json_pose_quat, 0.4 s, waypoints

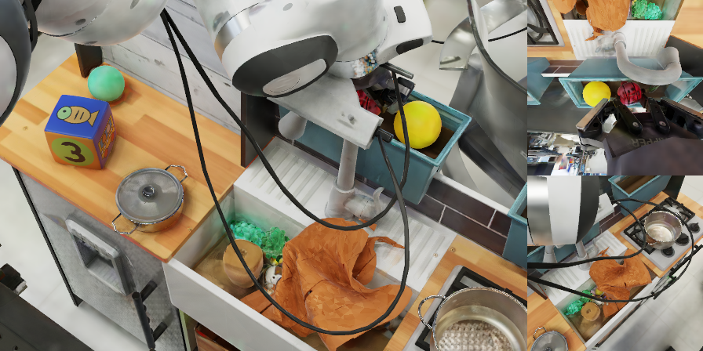R 810 -102 186, 41 2 -91, -5 100 0, 47. Camera 179 -400 941, 47 35 -81, 60 -80 0
{"arm": {"position": [0.810, -0.102, 0.186], "rotation": [0.211, -0.024, 0.977, 0.004], "gripper": 0.047}}

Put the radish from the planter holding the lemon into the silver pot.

{"arm": {"position": [0.802, -0.164, 0.235], "rotation": [0.226, -0.019, 0.974, 0.005], "gripper": 0.007}}
